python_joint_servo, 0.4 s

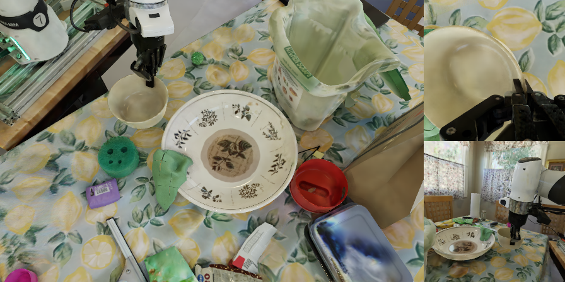R joints -11 1 15 -156 -39 153 33, 389 5 107, 4 -28 -96, -12 95 -28, 5. Camera 748 -330 702, -21 39 -89, 88 48 0
arm.servo_j([-0.192, 0.016, 0.268, -2.724, -0.684, 2.672, 0.569])
arm.gripper.move(0.005)

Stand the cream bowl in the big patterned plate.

arm.servo_j([-0.167, -0.101, 0.269, -2.674, -0.519, 2.575, 0.312])
arm.gripper.move(0.000)
